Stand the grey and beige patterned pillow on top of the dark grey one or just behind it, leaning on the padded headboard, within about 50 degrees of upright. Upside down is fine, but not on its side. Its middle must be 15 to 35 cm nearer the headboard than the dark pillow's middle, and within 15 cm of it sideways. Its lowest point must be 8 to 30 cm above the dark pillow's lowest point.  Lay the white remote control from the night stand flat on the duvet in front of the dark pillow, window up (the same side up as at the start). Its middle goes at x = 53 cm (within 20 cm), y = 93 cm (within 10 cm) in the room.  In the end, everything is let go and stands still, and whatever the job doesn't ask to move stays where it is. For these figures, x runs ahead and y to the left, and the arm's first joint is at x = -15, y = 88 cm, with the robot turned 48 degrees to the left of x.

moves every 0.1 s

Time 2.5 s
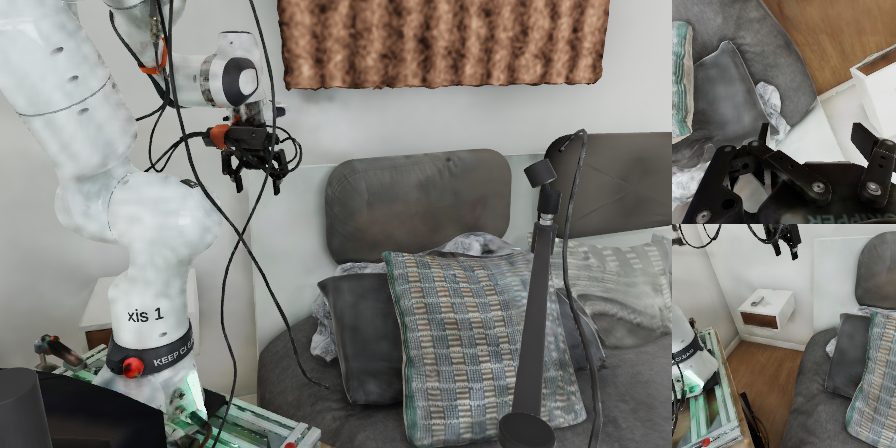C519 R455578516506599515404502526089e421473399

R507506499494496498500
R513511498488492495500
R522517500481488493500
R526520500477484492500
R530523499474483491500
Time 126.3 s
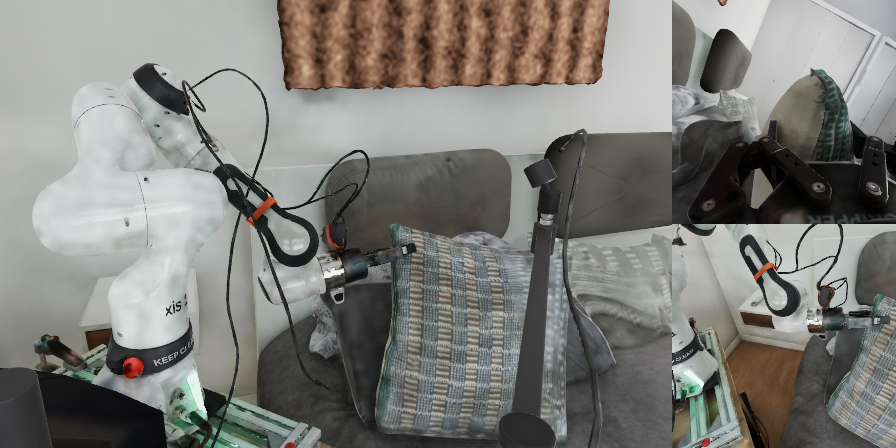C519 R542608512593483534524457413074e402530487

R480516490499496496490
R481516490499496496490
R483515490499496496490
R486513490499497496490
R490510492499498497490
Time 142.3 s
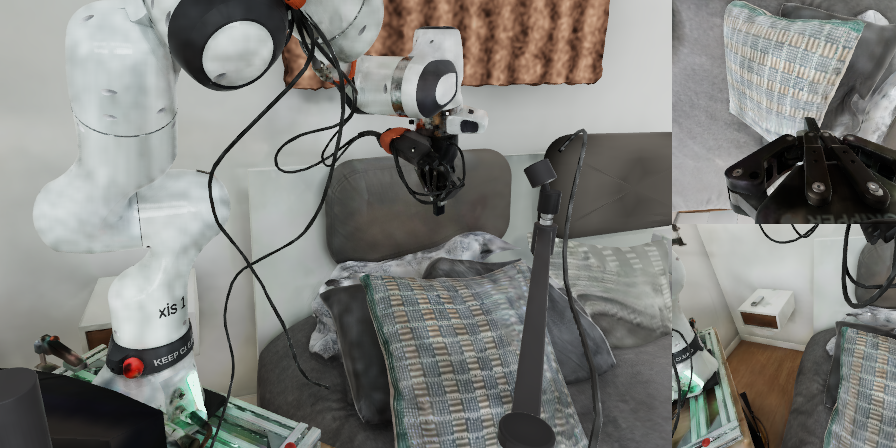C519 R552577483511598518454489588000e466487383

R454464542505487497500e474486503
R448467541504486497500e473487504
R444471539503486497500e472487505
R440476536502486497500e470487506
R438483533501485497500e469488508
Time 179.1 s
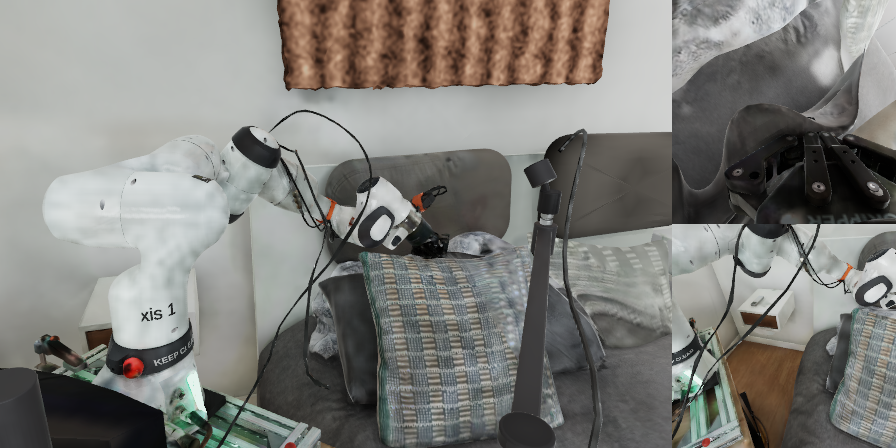C519 R579639569567570525571450451000e449560492

R498485504
R497497505
R499506505
R501504506
R500501508
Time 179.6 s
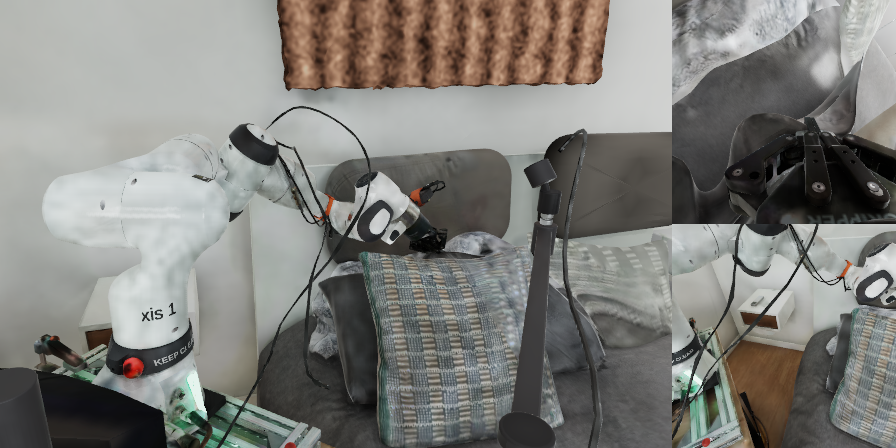C519 R577638572566571524571450451000e448559493

R500500505
R501500501
hold
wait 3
R500502501
R500504500
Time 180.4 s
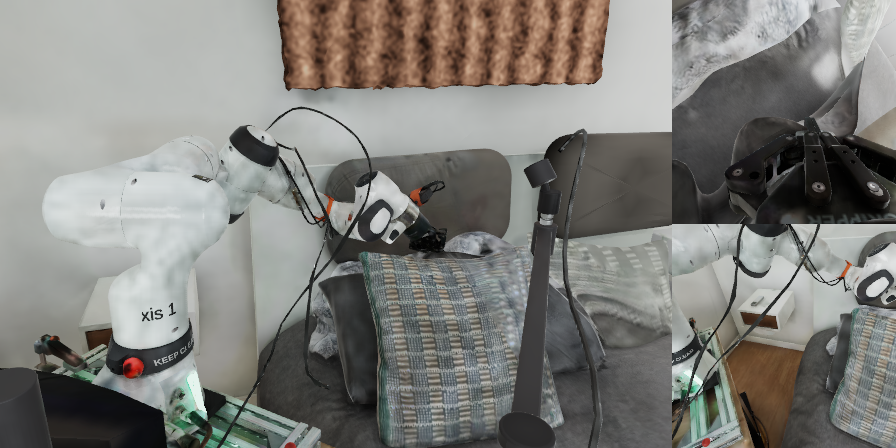C519 R577639573566571524571450451000e448560492

R501505500
R501503500
R501503501
R501504501
R501505500
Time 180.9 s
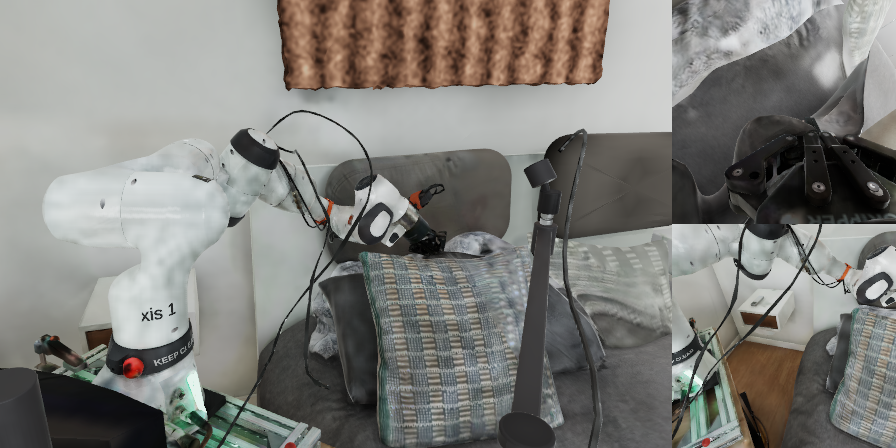C519 R577640573566571524571450451000e449561492

R500500500
R500500500
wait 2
R500492502
R499485503
R498489505
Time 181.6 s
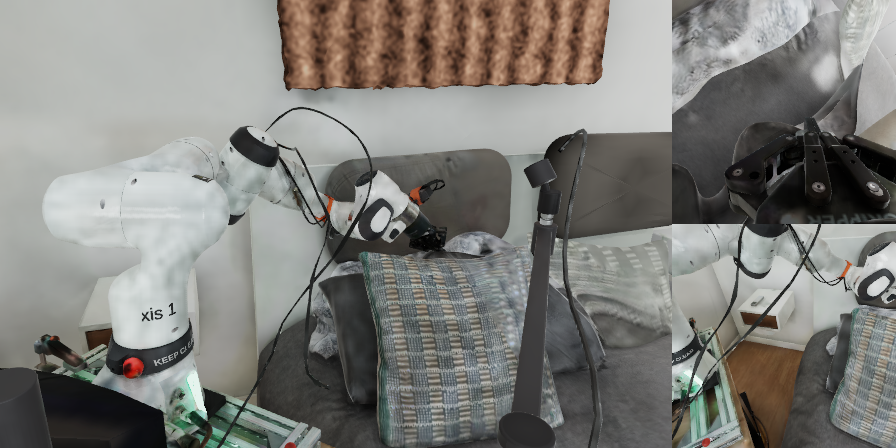C519 R577637574566571525571450451000e448560492

R497499504
R498506505
R500504506
R501502505
R501501502
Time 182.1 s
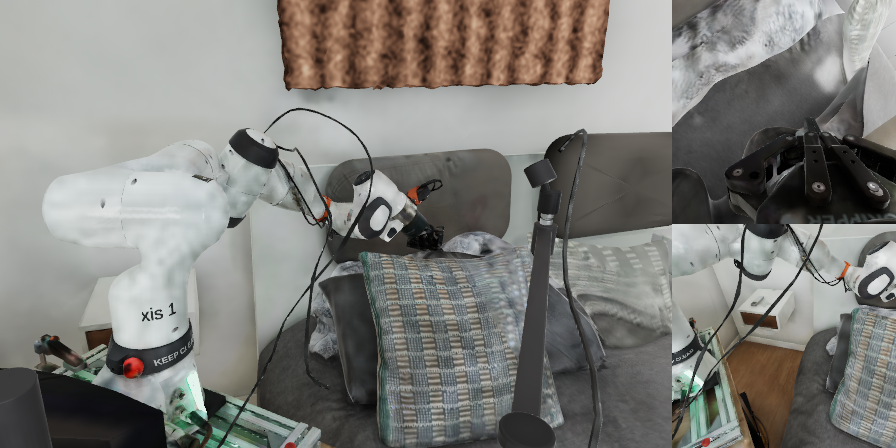C519 R576638576566571524571450451000e448561492

hold
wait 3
R501501500
R500503500
R500504500
R500504500
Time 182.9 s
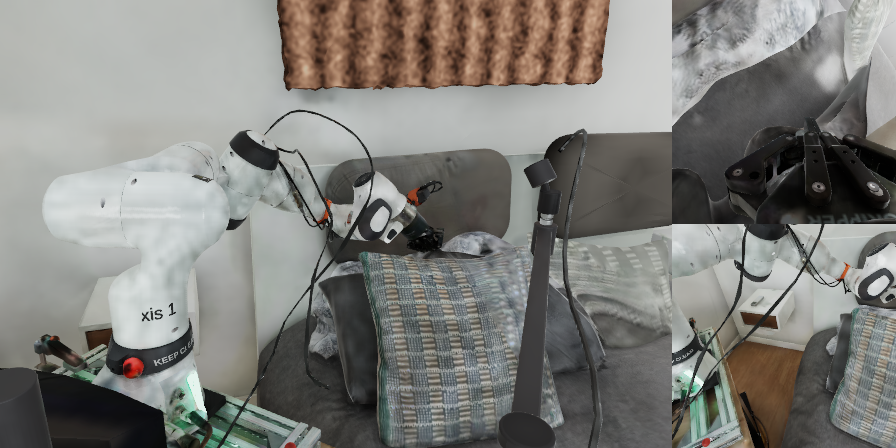C519 R576639576566571524571450451000e449562492

R501504500
R501504500
R501504500
R500500500
R500500500
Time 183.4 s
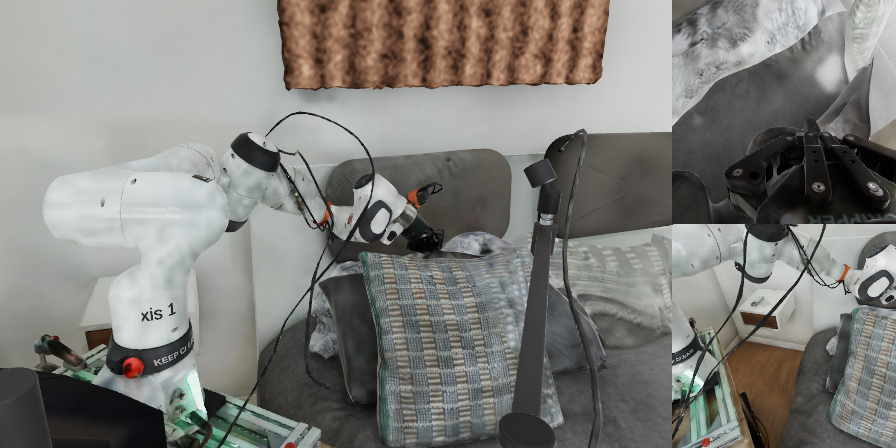C519 R576640577567571524571450451000e449563492

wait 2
R499493502
R499486504
R498490505
R498499504
R498506504
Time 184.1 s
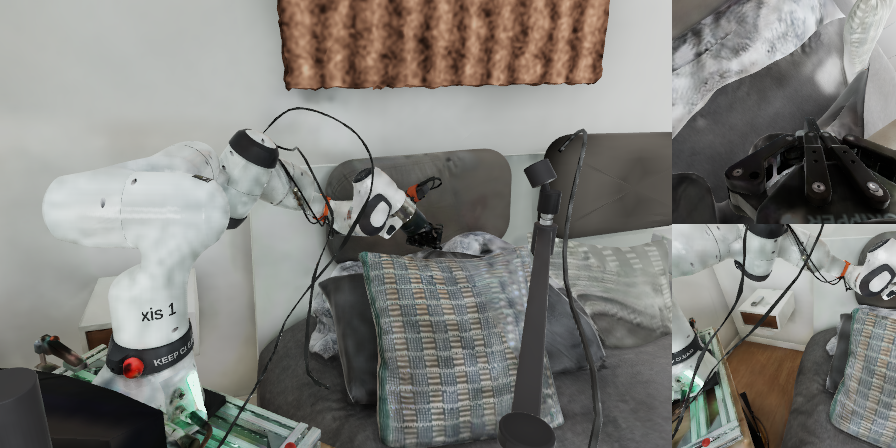C519 R576637579566571524571450451000e449562492

R499504506
R500501504
hold
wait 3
R500502500
R500504500
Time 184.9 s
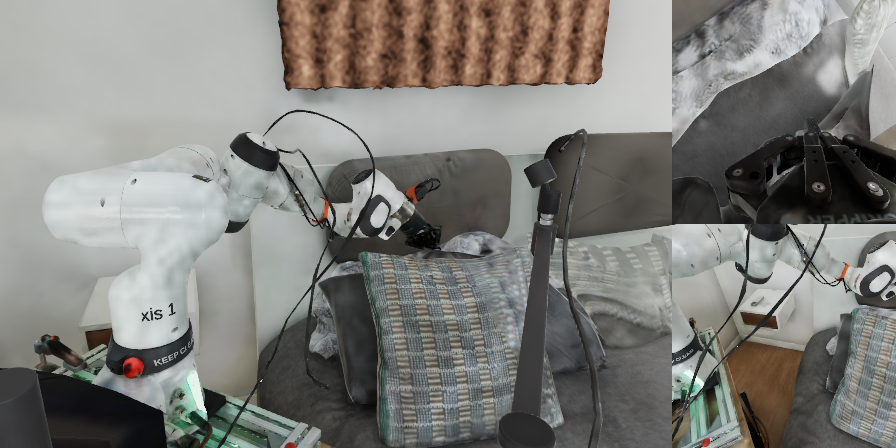C519 R575638580566571524571450451000e449564492

R501504500
R501504501
R501503501
R500504500
R500504500
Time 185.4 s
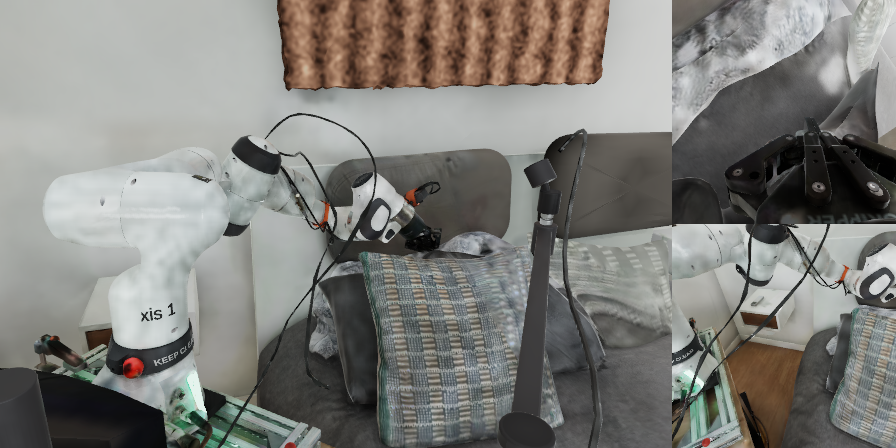C519 R575641580566571524571450451000e450565491

R501503500
R501504501
R501503500
R500504500
R500503500
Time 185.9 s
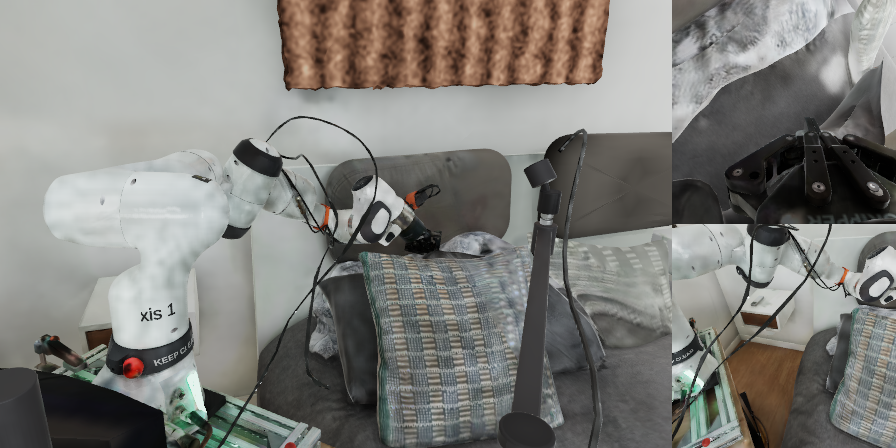C519 R575643580566571524571450451000e451567491

R500504501
R501504501
R501504500
R501503500
R500503501
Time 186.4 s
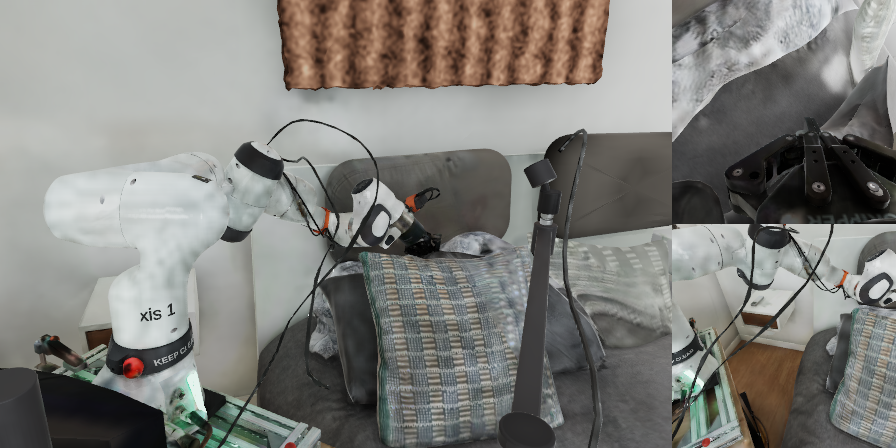C519 R575645580566571524571450451000e451568490

R500503501
R501504500
R501503500
R501503500
R501503500
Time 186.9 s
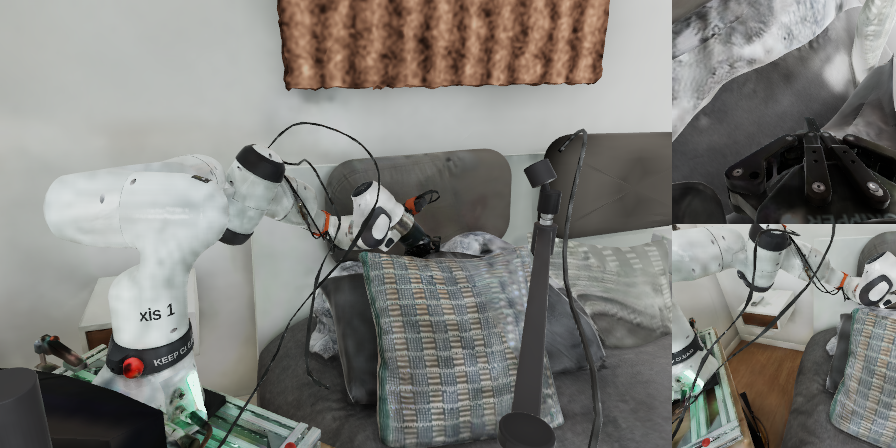C519 R575647580566571524571450451000e452570490

R501504500
R501504501
R501504501
R500505500
R500505499
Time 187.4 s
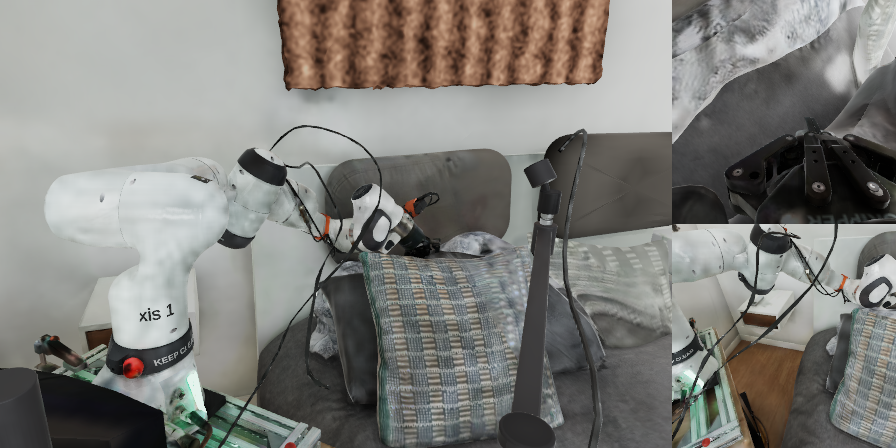C519 R575648580566571525571450451000e453571489

R500500500
R500500500
hold
hold
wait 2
R500489500
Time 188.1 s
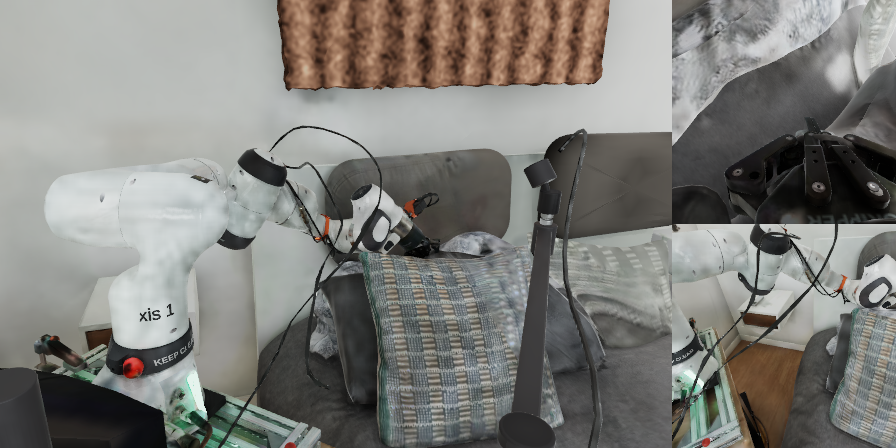C519 R575649581566571524571450451000e453572489

R500478500
R499471499
R497473499
R506482498500499500500
R514487497501498499500
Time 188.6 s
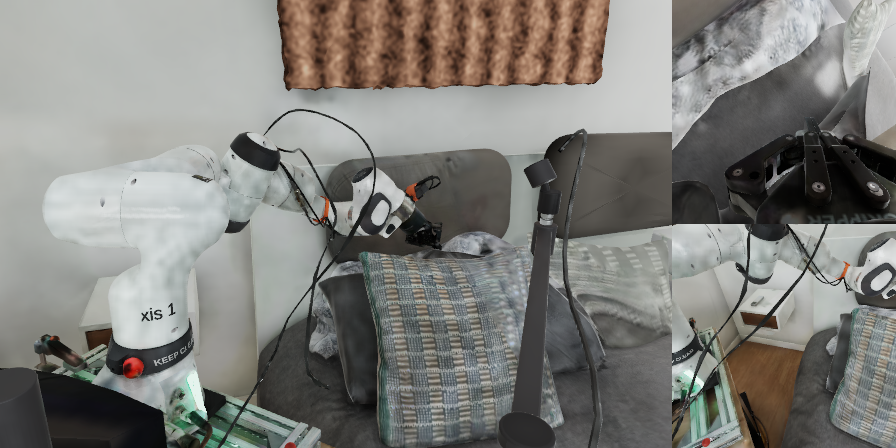C519 R576637581567570524571449451000e450564492

R525495497501497498500
R528499499502497497500
R518502501501498498500
R515501501501498498500
R512498503
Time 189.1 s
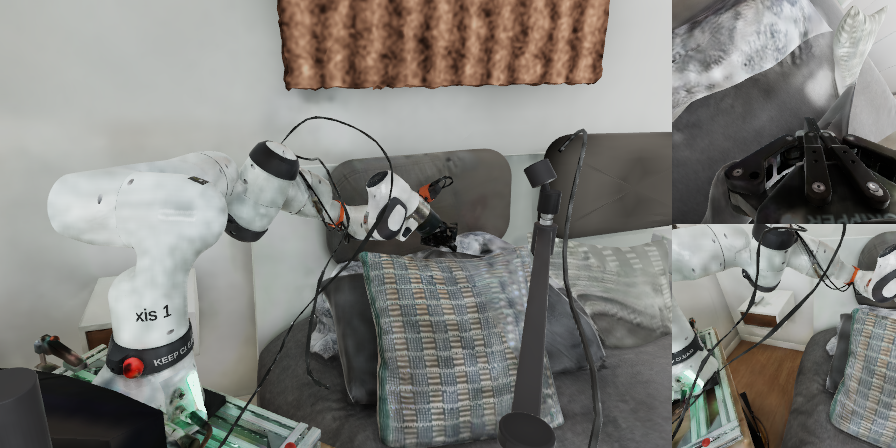C519 R587635580569567528571447453000e460568487

R517498500501499498500
R516501499
R506501501
R504500502501499500500
R505500501500499499500
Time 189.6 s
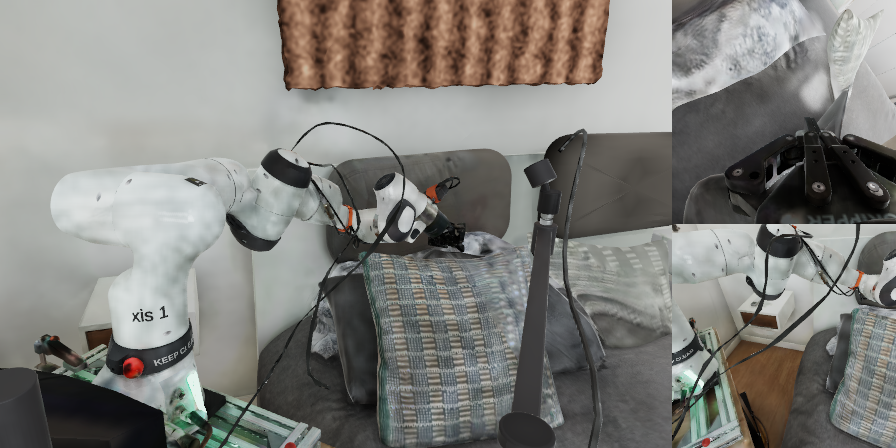C519 R593636579570565529570446453000e467571484

R508502500
R508503500501499499500
R507501501
R506500501
R503500501
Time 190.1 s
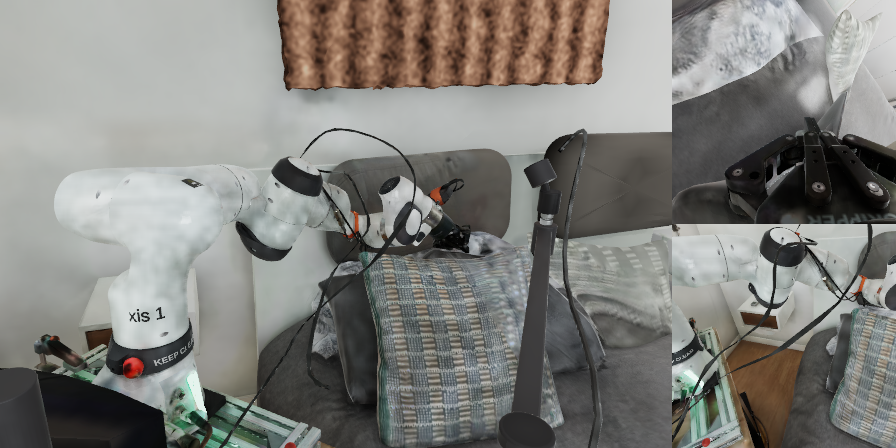C519 R596637579570565531570446453000e472574479

hold
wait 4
R500501500
R500503500
R500505500
R500505500
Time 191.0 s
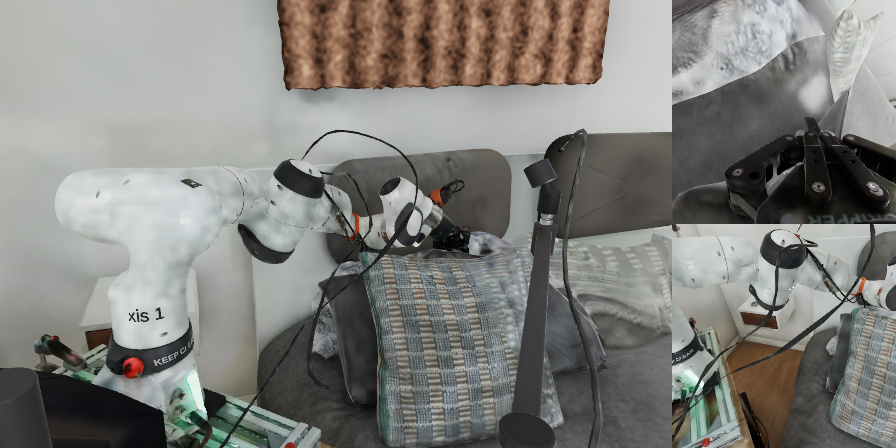C519 R596638579570565531570446453000e473575479

R501504500
R500503501
R500504500
R500505500
R501504500
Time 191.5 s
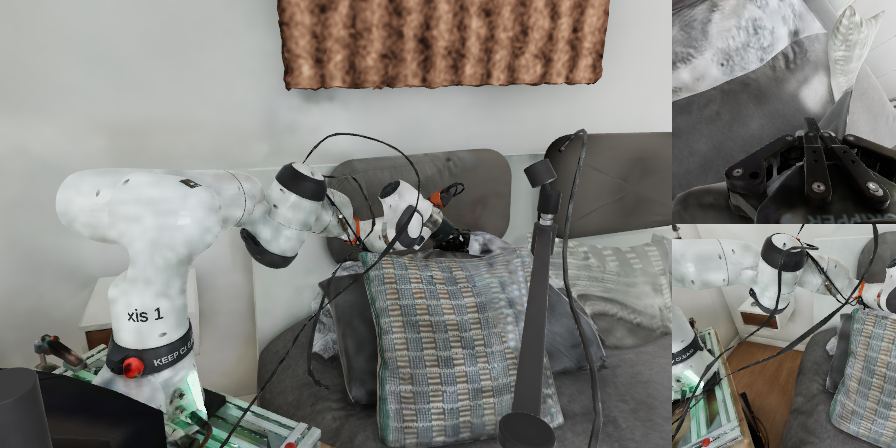C519 R596640579570564531570446453000e475577477

R500505501
R500500500
R500500500
hold
hold
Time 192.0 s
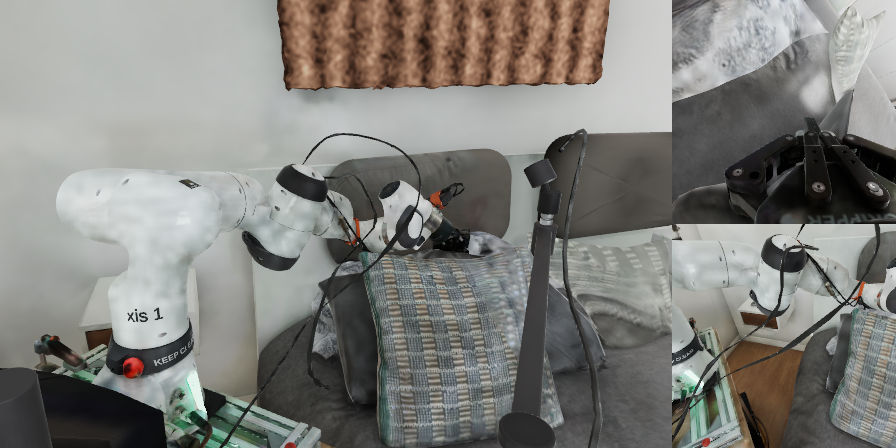C519 R596640580570565531570446453000e475577477

hold
R500491499
R501482498
R500487496
R499499494
R502507492
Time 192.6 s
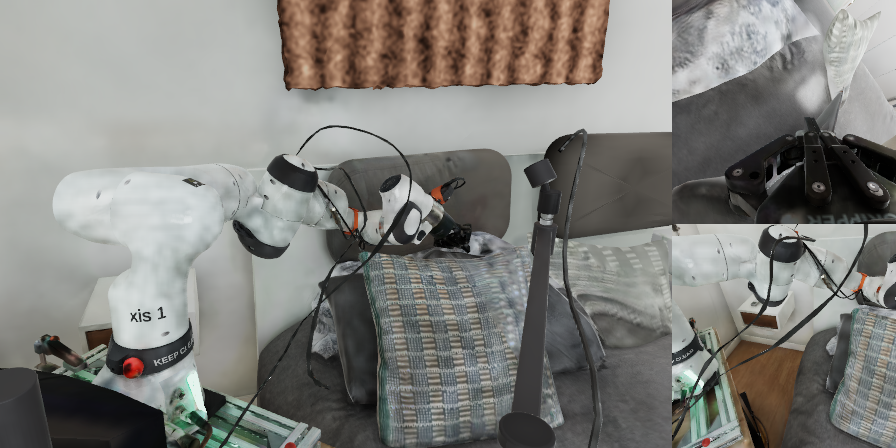C519 R597636578570565530570446453000e470573481

R503504493
R501502496
R500501497
hold
hold
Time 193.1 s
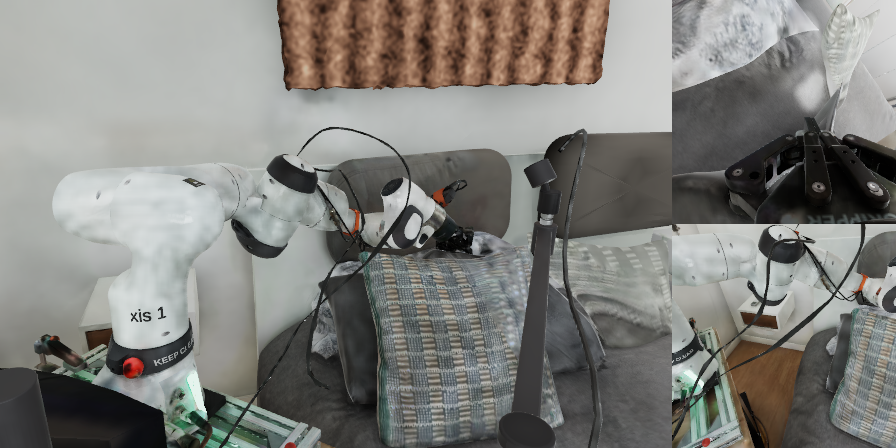C519 R597637576570564530570446453000e470573481

hold
hold
R500502501
R500504500
R500505500
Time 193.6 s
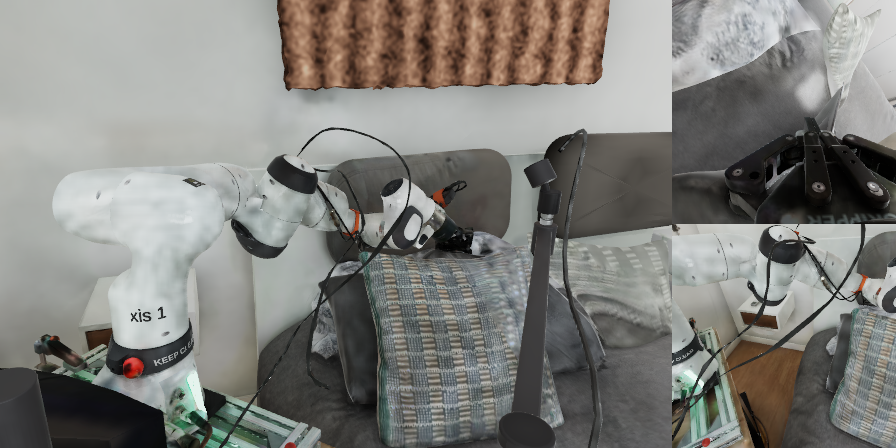C519 R597638576570565531570446453000e470573481

R500505500
R500504501
R501504501
R501505500
R501506500
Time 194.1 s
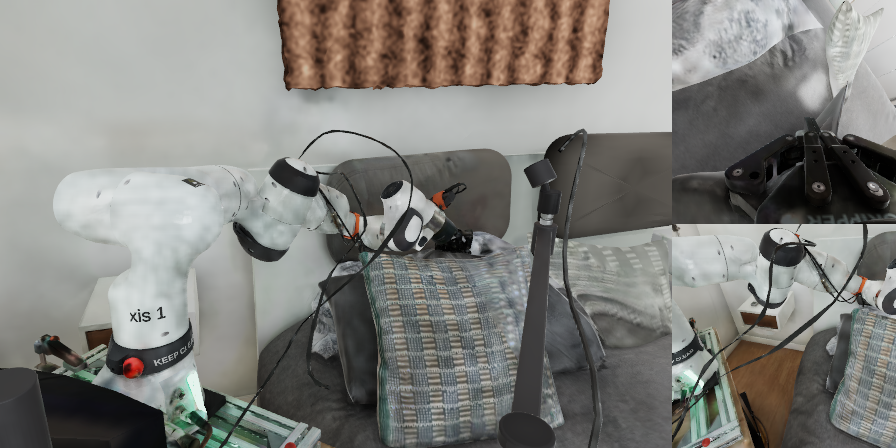C519 R597639576570565531570446453000e471575480

R501506499
R501506499
R500500500
hold
hold
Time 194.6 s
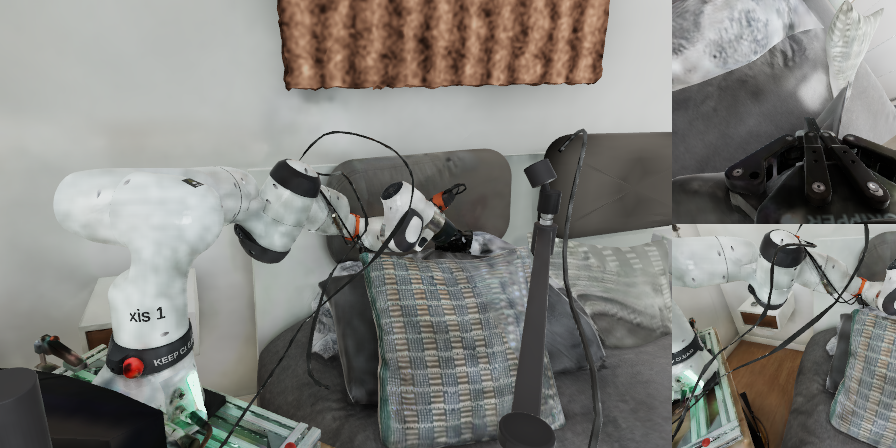C519 R597640576570565531570446453000e471575480

hold
hold
R501492498
R501484496
R501488495
R499498495
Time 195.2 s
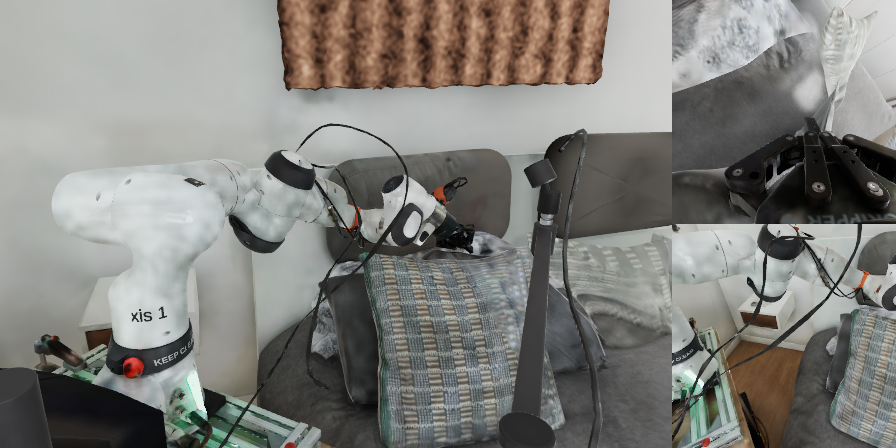C519 R597635575570565530570446453000e468571483

R501506493
R503503493
R502501495
R501500498
Re502494500
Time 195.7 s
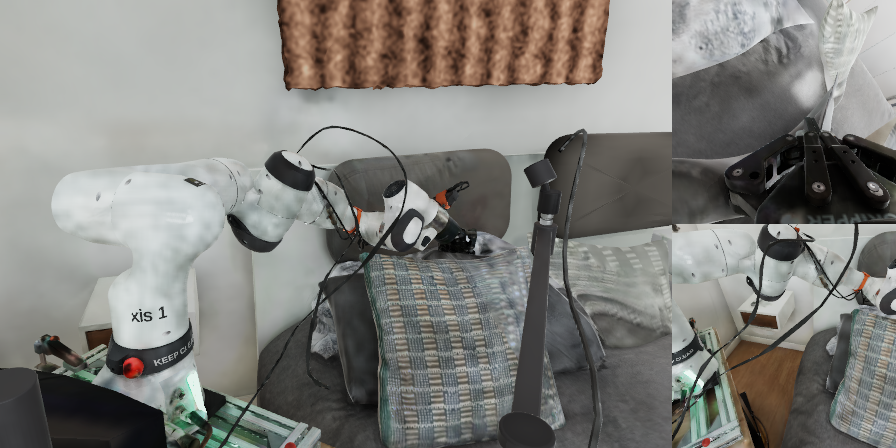C519 R598637572570564530570446453000e468571483

Re502495500
hold
hold
hold
hold
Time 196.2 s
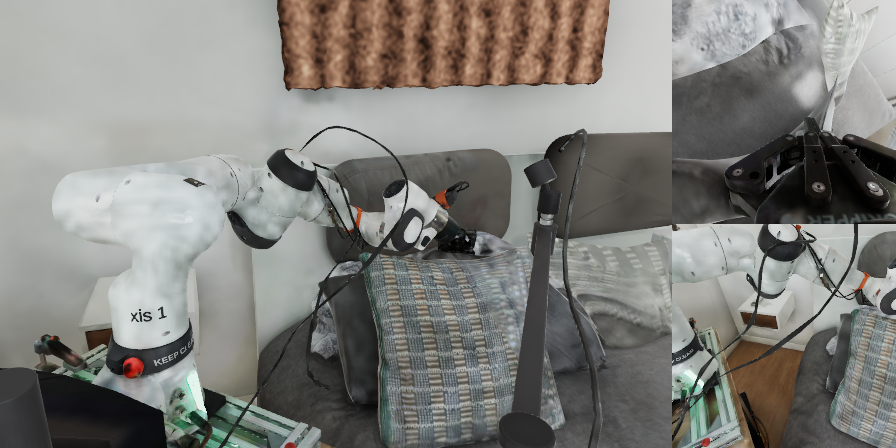C519 R598637572570564531570446453000e468570483

R500501500
R500503500
R500504500
R500504500
R501505500
R501505500
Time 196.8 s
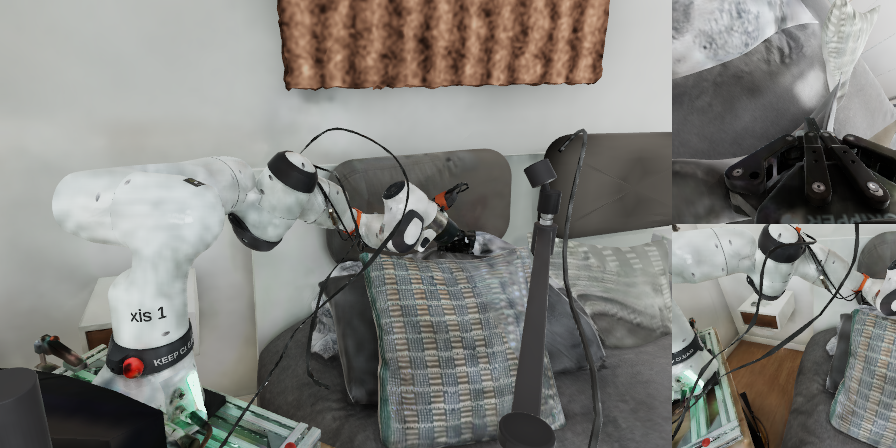C519 R598639573570565531570446453000e469571483

R501506499
R501505498
R501505499
R501506499
R501507499
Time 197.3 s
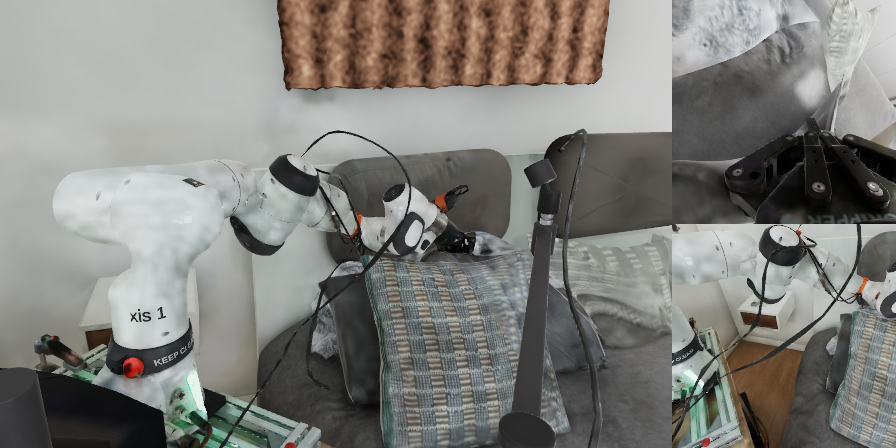C519 R598640573570564531570446453000e470573482

R500500500
R500500500
R499500499
hold
hold
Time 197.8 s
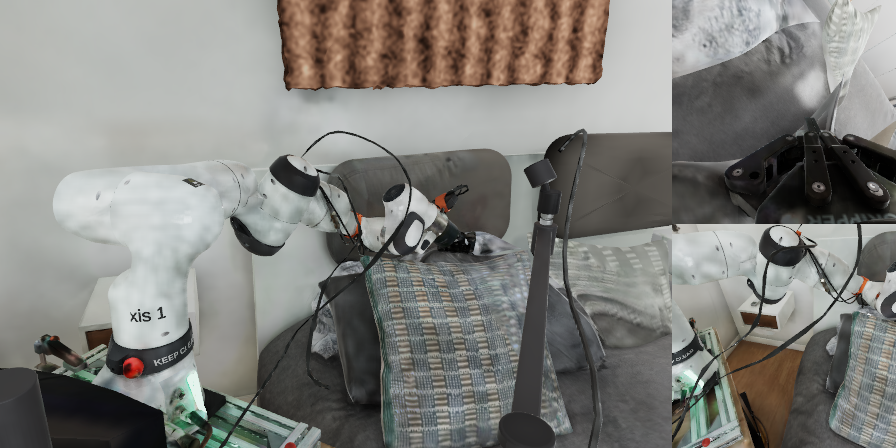C519 R598640573570564531570446453000e470573481

R500491498
R500482497
R500486495
R499498494
R501507491
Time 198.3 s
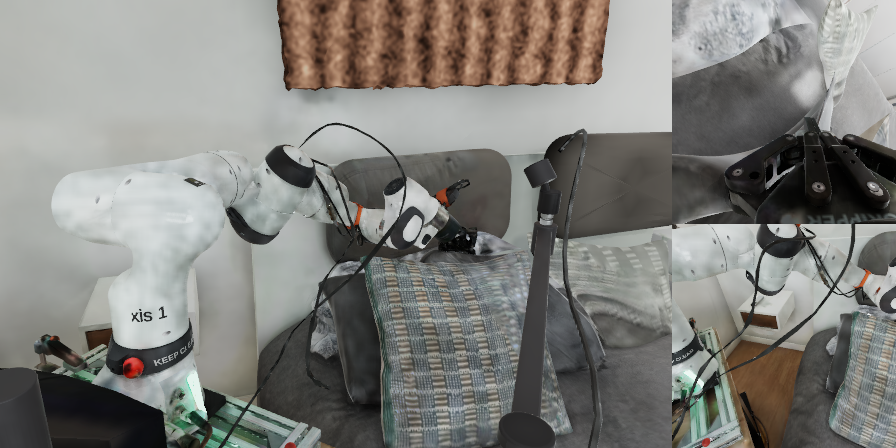C519 R598636571570565530570446453000e467568484

R502503492
R501501494
R500500497
hold
Re502494500
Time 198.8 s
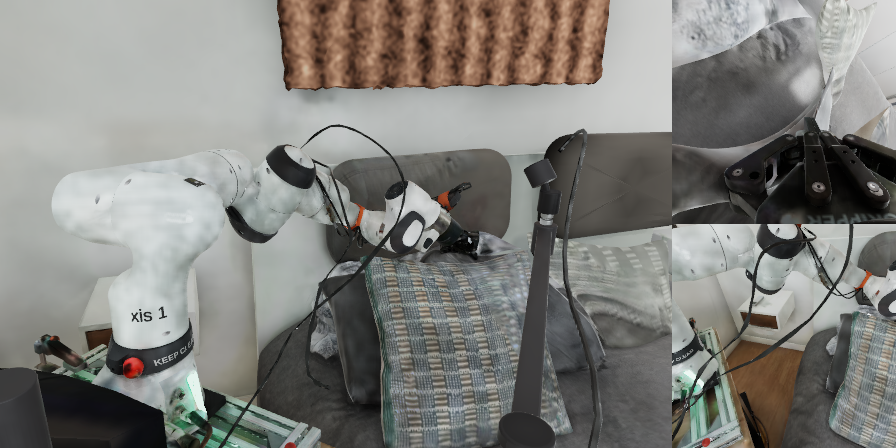C519 R599637568570565531570446453000e467568484

Re502494500
hold
hold
hold
hold
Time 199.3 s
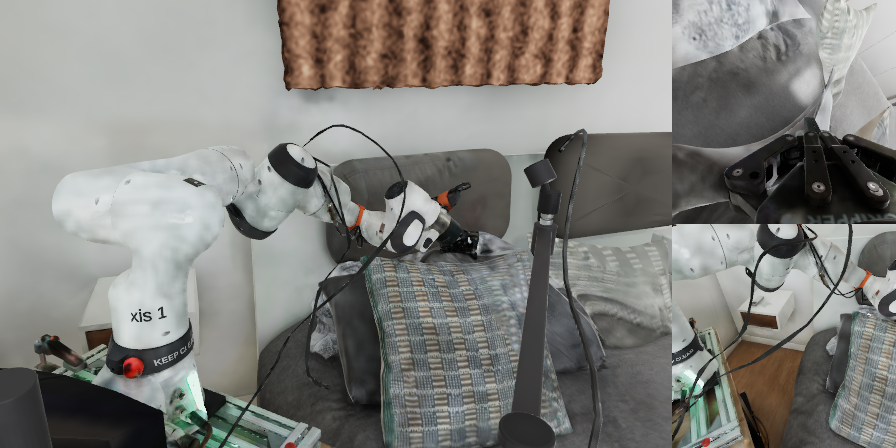C519 R599637569570565531570446453000e468566484

hold
hold
R500501500
R500503500
R500504500
